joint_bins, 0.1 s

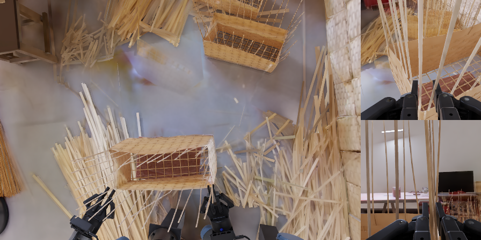R joints -1 -120 -137 114 26 -34, 379 57 307, 91 33 26, 35 -94 -2, 11. L joints 130 -116 145 -162 -136 35, 307 450 297, 82 -26 -51, -28 -96 4, 20. Camera 633 25 1263, -2 18 -98, 10 -98 -18

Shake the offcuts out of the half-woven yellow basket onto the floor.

129 121 131 138 129 122 0 133 136 131 119 123 133 0
